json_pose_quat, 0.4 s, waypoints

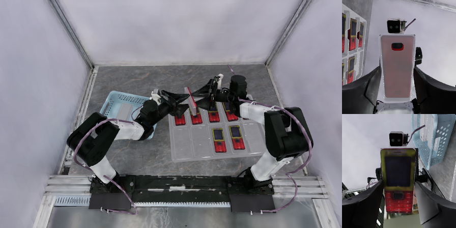R 346 -68 200, 26 95 -15, -19 -11 -98, 55. L 335 -27 198, 68 -73 -4, 16 10 98, 60. Camera -111 18 857, 50 3 -87, 1 -100 -3
{"right": {"position": [0.346, -0.068, 0.200], "rotation": [0.650, -0.743, 0.160, -0.034], "gripper": 0.055}, "left": {"position": [0.335, -0.027, 0.198], "rotation": [0.665, 0.644, 0.326, 0.193], "gripper": 0.060}}

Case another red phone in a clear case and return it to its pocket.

{"right": {"position": [0.340, -0.050, 0.198], "rotation": [0.656, -0.743, 0.133, 0.001], "gripper": 0.040}, "left": {"position": [0.335, -0.040, 0.199], "rotation": [0.672, 0.644, 0.315, 0.186], "gripper": 0.044}}
